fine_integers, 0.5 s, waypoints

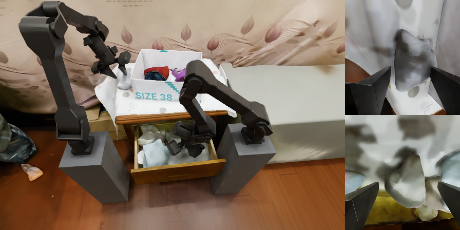R 110 -48 67, 41 37 -83, -56 82 9, 85. L 345 212 300, 0 -36 -93, -12 -92 36, 54. Camera -339 19 810, 64 -5 -77, -7 -100 1
11019,-4841,6730,-7369,24894,3430,8458,34524,21201,29996,27643,-1662,373,5410

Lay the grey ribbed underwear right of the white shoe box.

12206,-3835,5092,-7402,24886,3396,4520,34274,24243,37142,27642,-1721,405,5493
